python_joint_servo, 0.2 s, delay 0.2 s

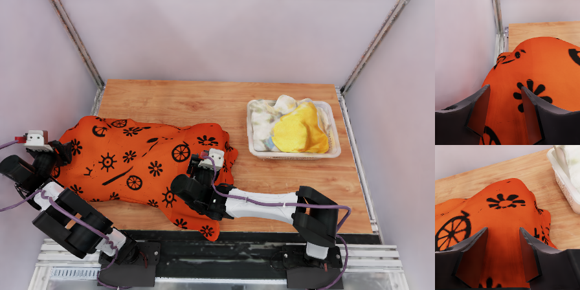R joints 73 106 72 0 75 45, 279 63 188, 98 -8 -16, -11 -97 -20, 46. L joints 56 84 42 27 55 14, 322 549 186, 99 2 -16, 1 -100 -3, 47. Camera -111 28 985, 48 -1 -88, 1 -100 2
right.servo_j([1.277, 1.852, 1.265, -0.001, 1.303, 0.780])
right.gripper.move(0.046)
left.servo_j([0.983, 1.465, 0.733, 0.472, 0.956, 0.251])
left.gripper.move(0.047)

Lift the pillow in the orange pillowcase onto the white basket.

right.servo_j([1.274, 1.874, 1.257, -0.006, 1.295, 0.776])
left.servo_j([0.987, 1.478, 0.718, 0.455, 0.973, 0.251])
left.gripper.move(0.046)
